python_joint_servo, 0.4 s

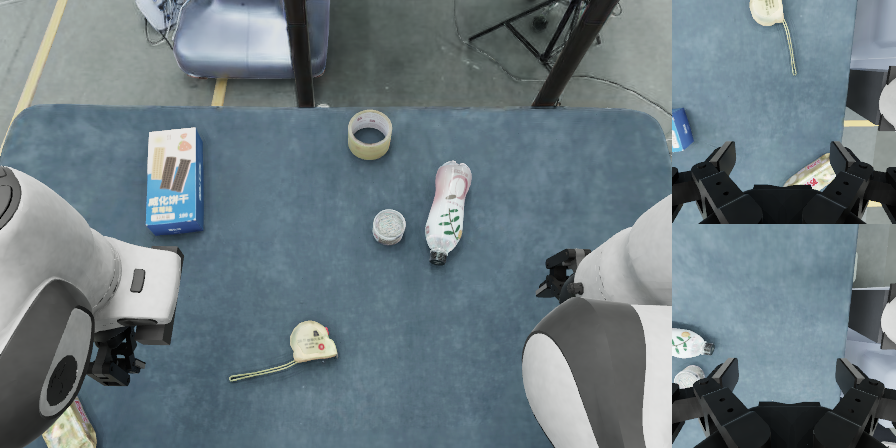R joints 0 -40 -1 -153 0 112 45, 327 -255 296, -2 1 -100, -100 1 2, 85. L joints 0 -40 -4 -155 0 114 42, 326 239 287, -2 5 -100, -100 -1 2, 85. Camera 215 -7 867, 40 2 -92, 2 -100 -1
right.servo_j([-0.001, -0.696, -0.020, -2.677, -0.002, 1.956, 0.778])
right.gripper.move(0.085)
left.servo_j([0.008, -0.695, -0.064, -2.699, 0.005, 1.982, 0.736])
left.gripper.move(0.085)

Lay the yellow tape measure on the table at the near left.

left.servo_j([-0.028, -0.393, -0.388, -2.662, 0.011, 2.184, 0.284])
